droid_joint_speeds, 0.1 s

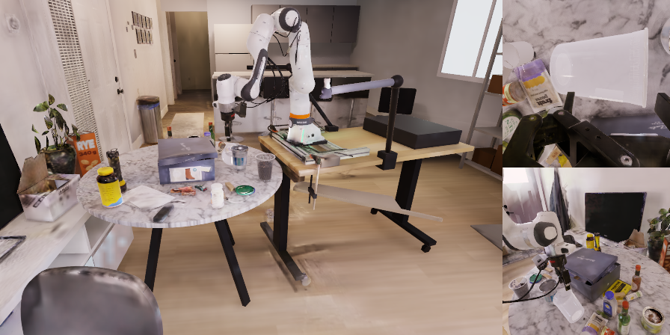R joints -12 5 12 -148 -24 147 40, 410 -25 154, -10 -22 -97, 32 92 -24, 84. Camera 779 1530 635, -28 -88 -39, -95 30 0

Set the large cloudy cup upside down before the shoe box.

[-0.26, 0.08, -0.01, 0.15, 0.77, -0.16, -0.40, 0.05]
